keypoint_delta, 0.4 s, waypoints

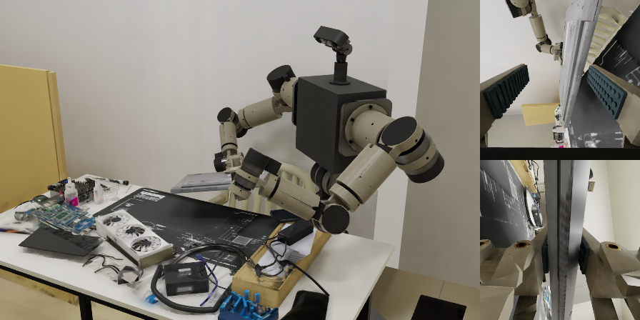R -39 717 1803, -14 -16 -98, -11 -98 17, 20. L -2 627 1574, -1 26 97, 17 95 -25, 66. Camera 831, 0 34 94, 100 0 0

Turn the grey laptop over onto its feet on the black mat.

R505491489512470504515510498 L500500500501504499499496501
